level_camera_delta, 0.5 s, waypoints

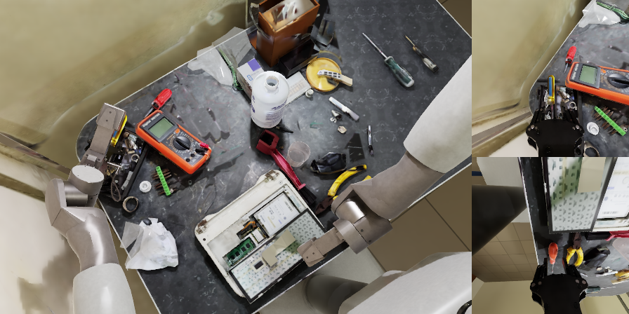R 275 925 95, 24 96 15, -54 0 84, 38. L -328 896 279, -7 79 60, 91 30 -29, 37. Camera 985, -1 97 26, 100 1 0

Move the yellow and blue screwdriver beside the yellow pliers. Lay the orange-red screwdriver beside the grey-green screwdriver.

R500504498500501499499 L496504505501499500499
